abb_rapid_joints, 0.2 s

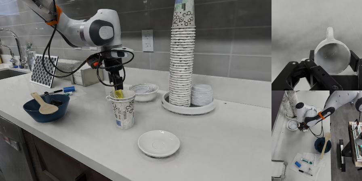R joints -15 33 14 -95 -11 128 36, 684 -41 58, 2 -1 -100, 53 85 0, 63. Camera 133 -573 341, 75 58 -33, 59 -80 -6
MoveAbsJ [-15.5,32.8,14.2,-95.3,-10.7,127.8,35.9], vmax, fine, tool0;
g_MoveTo 62.5;

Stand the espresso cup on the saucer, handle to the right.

MoveAbsJ [-19.6,26.0,16.7,-93.7,-8.8,118.4,16.6], vmax, fine, tool0;
g_MoveTo 22.0;
